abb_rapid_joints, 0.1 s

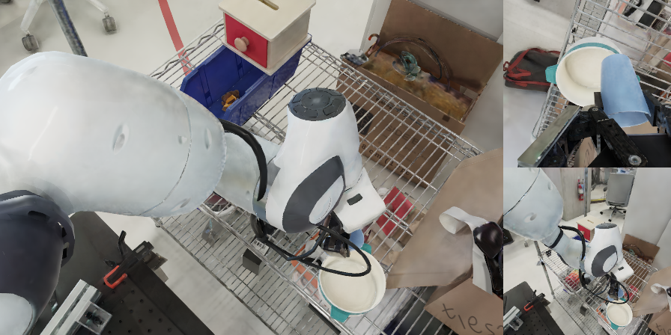R joints 10 28 -19 -118 -16 151 70, 611 -126 145, 8 -29 -95, 89 45 -6, 47. Camera 285 -218 925, 34 35 -87, 71 -70 0
MoveAbsJ [10.1,28.4,-18.7,-118.1,-16.2,150.5,70.3], vmax, fine, tool0;
g_MoveTo 47.3;

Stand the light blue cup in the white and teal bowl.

MoveAbsJ [28.2,31.5,-39.6,-126.6,-38.8,165.4,96.4], vmax, fine, tool0;
g_MoveTo 7.4;
